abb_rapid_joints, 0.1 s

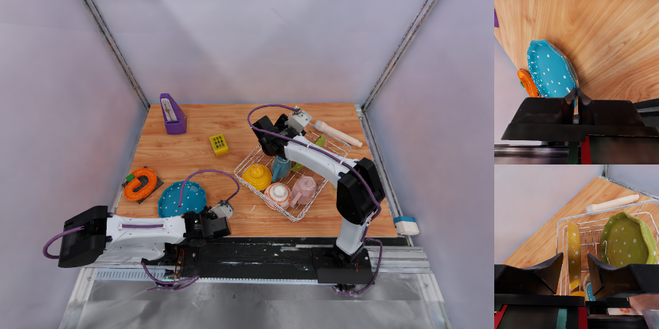R joints 40 108 87 -37 63 70, 425 -126 181, 77 -52 -38, -62 -74 -25, 55. L joints -73 65 24 -43 -41 -19, 131 219 26, 64 12 -76, -58 -57 -58, 5. Camera -113 11 855, 51 3 -86, 2 -100 -2
T_ROB_R: MoveAbsJ [40.2,107.7,87.3,-37.0,62.7,70.0], vmax, fine, tool0;
T_ROB_R: g_MoveTo 55.2;
T_ROB_L: MoveAbsJ [-73.4,65.2,23.6,-42.8,-41.1,-18.7], vmax, fine, tool0;
T_ROB_L: g_MoveTo 4.8;

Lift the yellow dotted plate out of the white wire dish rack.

T_ROB_R: MoveAbsJ [39.6,109.3,86.1,-34.2,60.8,68.6], vmax, fine, tool0;
T_ROB_L: MoveAbsJ [-73.7,66.2,21.9,-41.1,-40.7,-19.0], vmax, fine, tool0;
T_ROB_L: g_MoveTo 0.0;
